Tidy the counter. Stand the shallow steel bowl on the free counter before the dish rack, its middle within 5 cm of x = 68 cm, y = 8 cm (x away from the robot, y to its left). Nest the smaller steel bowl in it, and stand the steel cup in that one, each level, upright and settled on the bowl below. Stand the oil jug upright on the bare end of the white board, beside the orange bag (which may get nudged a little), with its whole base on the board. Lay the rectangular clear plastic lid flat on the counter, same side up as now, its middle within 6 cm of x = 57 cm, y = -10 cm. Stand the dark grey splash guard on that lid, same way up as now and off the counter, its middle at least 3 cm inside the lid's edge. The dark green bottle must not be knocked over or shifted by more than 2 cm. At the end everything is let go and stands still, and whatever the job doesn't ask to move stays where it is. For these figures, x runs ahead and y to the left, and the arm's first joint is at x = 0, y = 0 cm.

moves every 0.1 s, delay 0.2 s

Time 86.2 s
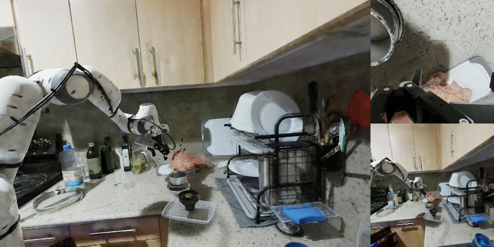C507 R455583514507593535415487551087e403482392

R469490531509487497500
R476493524507490498500
R475494526507490498500
R474493529507488498500
R470492534509486497500
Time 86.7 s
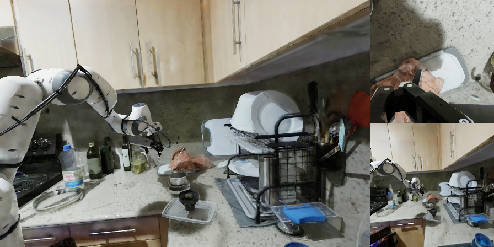C507 R445580523506590544408488538087e401482393

R477496528507490499500
R477497530507489499500
R476497533508488498500
R473495539509487498500
R479497533507490499500
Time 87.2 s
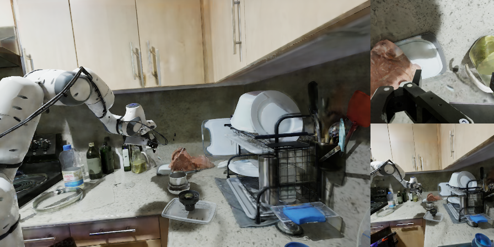C507 R435577532504585552403490523087e400483394

R479496536508490499500
R478494539509488498500
R474492544510486498500
R482495537508490499500
R483495538508490499500
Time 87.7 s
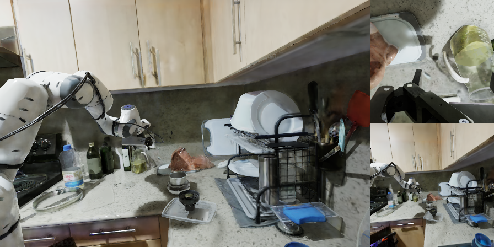C507 R423574541499580560401494508087e401485397

R485495538507490498500
R483495538507490498500
R484495536507491498500
R489496532506492499500
R493498529506493499500
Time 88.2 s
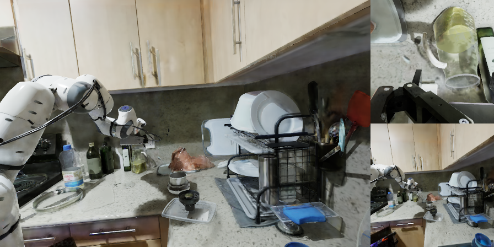C507 R414571550494576565400497495087e402488401

R497498526505494499500
R499499523504495499500
R500499522504496499500
R500499521504497500500
R499499521504497500500
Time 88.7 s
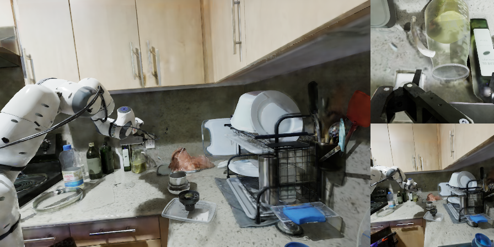C507 R410570555491573567401499488087e403491403

R498499520504497500500
R500500518503497500500
R503500516502498500500
R505501515
R506501514
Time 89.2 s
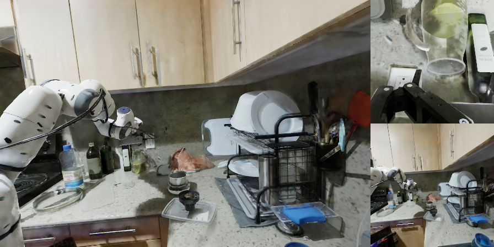C507 R408570557490572569401500485087e403492404

R506501513
R505501513
R505501511
R504501509
R503500505
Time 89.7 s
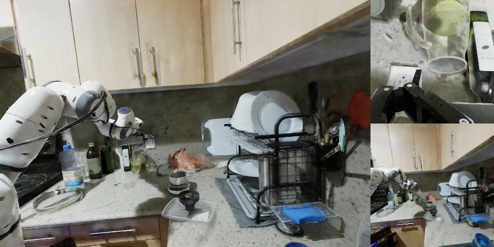C507 R409570559490571570401500485087e404493406

R501499502
R500498499
R500498498
R500499497
R500500497
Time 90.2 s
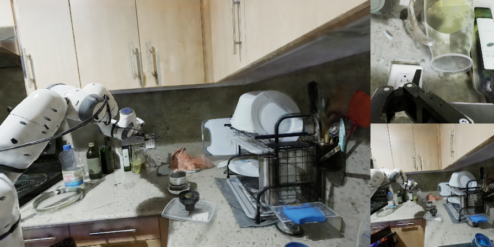C507 R409570561489571570401500485087e404496407

R500500497
R500500497
R500499497
R500499497
R500499497
R499506504
R498513511
R497520519
R496525527
R496525530
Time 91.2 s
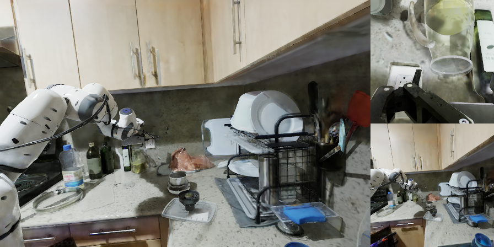C507 R409572562490572569401502484087e404497409

R498524530501501502500
R499520528502502503500
R501517526502502503500
R501516524502502503500
R501515523501502502500
